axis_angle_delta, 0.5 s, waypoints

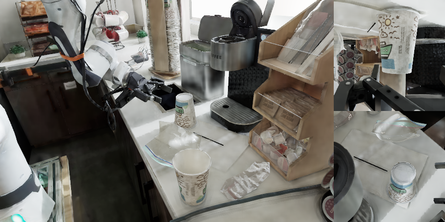R 515 155 104, 61 -72 -32, 76 65 0, 88. Camera 228 -547 463, 32 81 -49, 90 -42 -9

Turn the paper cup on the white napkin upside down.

position: -0.9 -0.3 0.6; rotation: -0.36 0.52 -0.77 0.8; gripper: 8.8
